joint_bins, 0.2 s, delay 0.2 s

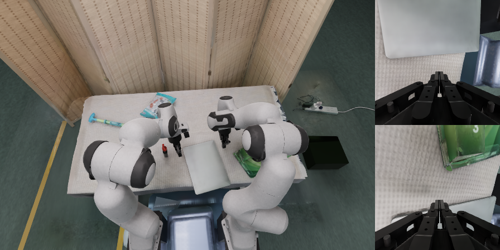R joints -23 20 29 -129 -11 123 44, 428 -208 65, -40 -4 -91, -88 -25 40, 1. L joints -29 3 9 -140 -21 123 27, 353 61 125, -39 -18 -90, -89 -19 42, 1. Camera -146 1 1254, 52 1 -85, -2 -100 -2

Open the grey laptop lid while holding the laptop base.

130 136 126 129 123 134 132 0 128 138 127 129 124 137 132 0
